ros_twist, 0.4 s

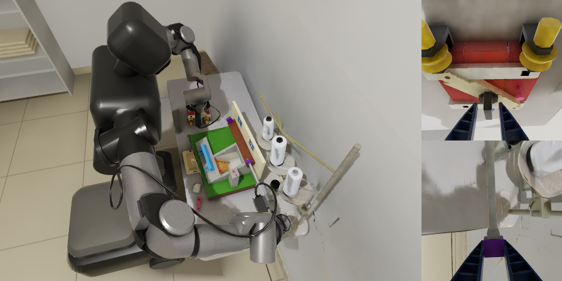R 417 -447 169, 45 28 -85, 88 4 47, 22. L 269 294 58, 7 48 -87, -99 15 0, 24. Camera 115 -677 1085, 14 58 -80, 97 -23 0

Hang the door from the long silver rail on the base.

right_twist: {linear: {x: 0.000, y: 0.000, z: 0.000}, angular: {x: 0.00, y: 0.00, z: 0.00}}
right_gripper: {position: 0.000}
left_twist: {linear: {x: 0.002, y: 0.010, z: -0.018}, angular: {x: 0.00, y: 0.00, z: 0.00}}
left_gripper: {position: 0.024}
